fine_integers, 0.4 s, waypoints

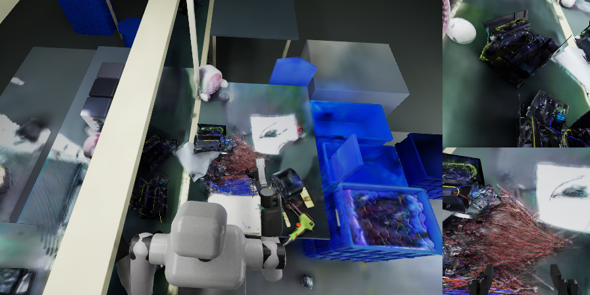R 464 -215 167, 80 13 -59, 17 -99 1, 70. L 302 433 99, 75 -15 -65, 2 -97 25, 30. Camera -84 -41 1376, 49 1 -87, 6 -100 2
46352,-21526,16723,-27280,-2355,-13926,7040,30199,43279,9908,26612,1788,11941,3050

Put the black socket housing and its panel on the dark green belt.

46352,-21527,16723,-27280,-2355,-13926,7040,29083,44343,13814,26699,1916,11926,3166
